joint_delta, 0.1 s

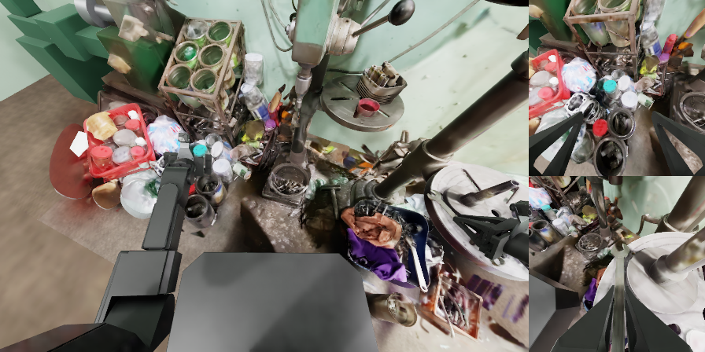R joints 41 50 -28 -88 -43 38 12, 361 -497 467, 74 27 -61, 35 -94 1, 14. L joints 5 -9 1 86 0 1 -35, 599 282 413, 82 11 -56, 4 -99 -15, 99. Torso joints 240. Base. Camera 220 25 935, 50 0 -87, 1 -100 0

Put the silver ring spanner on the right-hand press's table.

R496496509506501498499486
